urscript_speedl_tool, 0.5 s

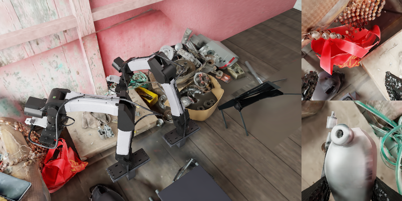R -192 999 980, -36 93 2, 13 3 99, 50. L -406 810 535, -33 94 3, 11 1 99, 93. Camera 1064, 0 74 68, 100 0 0

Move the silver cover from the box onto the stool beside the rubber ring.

speedl(in_tool([-0.004, 0.001, 0.022, 0.00, 0.00, 0.00]), a=5) # right
rq_move(231) # right
speedl(in_tool([0.000, 0.000, 0.000, 0.00, 0.00, 0.00]), a=5) # left
rq_move(0) # left
